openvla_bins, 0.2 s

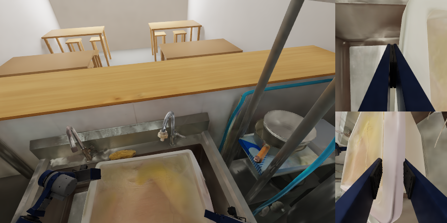R 171 415 640, -65 12 75, 70 48 53, 28. L -368 325 788, 4 37 93, 98 -19 3, 0. Base. Camera 1032, -2 -76 -65

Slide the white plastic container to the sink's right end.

135 126 130 128 128 128 46 135 127 129 128 127 128 0 128 128 127
